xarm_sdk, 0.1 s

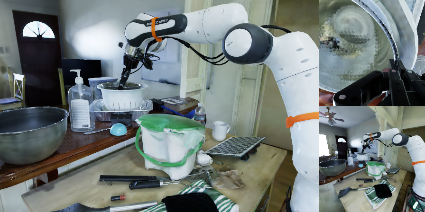R 790 20 332, 35 18 -92, -72 68 -14, 7. Camera 7 617 518, 64 -72 -27, -74 -67 2
arm.set_servo_cartesian([790.5, 19.7, 331.6, -171.5, 21.6, -130.4])
arm.set_gripper_position(68)

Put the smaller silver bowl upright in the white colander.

arm.set_servo_cartesian([787.2, 17.5, 329.5, -169.5, 20.9, -130.2])
arm.set_gripper_position(193)
